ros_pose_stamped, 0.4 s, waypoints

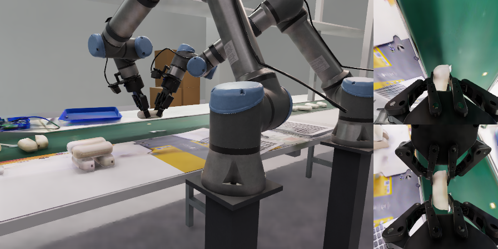R 602 173 86, 8 46 -88, 99 -17 0, 45. L 611 223 85, -6 -33 -94, 99 -17 0, 39. Camera -425 738 275, 80 -56 -20, -58 -82 0
right_pose: {position: {x: 0.6024, y: 0.1733, z: 0.0861}, orientation: {x: -0.742, y: -0.625, z: -0.184, w: 0.156}}
right_gripper: {position: 0.0449}
left_pose: {position: {x: 0.6111, y: 0.2232, z: 0.0854}, orientation: {x: 0.753, y: 0.636, z: -0.133, w: 0.110}}
left_gripper: {position: 0.0386}

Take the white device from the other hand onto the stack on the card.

right_pose: {position: {x: 0.5996, y: 0.1511, z: 0.1285}, orientation: {x: -0.742, y: -0.625, z: -0.184, w: 0.156}}
right_gripper: {position: 0.0564}
left_pose: {position: {x: 0.6167, y: 0.2532, z: 0.1219}, orientation: {x: 0.753, y: 0.636, z: -0.132, w: 0.110}}
left_gripper: {position: 0.0000}
